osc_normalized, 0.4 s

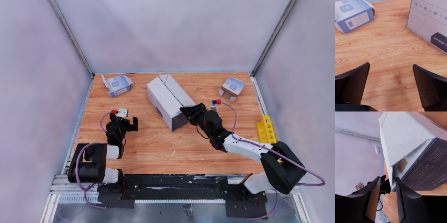R 342 -6 192, 84 50 -19, 3 -40 -92, 31. L 347 298 83, 97 -11 -20, -12 -99 -4, 87. Camera -146 34 953, 53 5 -85, 6 -100 -2

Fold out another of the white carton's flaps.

[0.006, 0.003, 0.000, 0.000, 0.000, 0.000, 0.29, 0.000, 0.000, 0.000, 0.000, 0.000, 0.000, -1.00]
